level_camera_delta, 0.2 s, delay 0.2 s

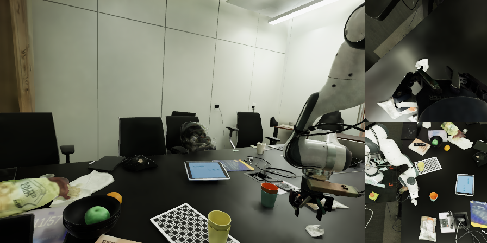R 522 436 646, 0 100 -1, -98 0 21, 75. Camera 511, 1 13 99, 100 -6 0

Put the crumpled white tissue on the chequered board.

R544513512501504501499
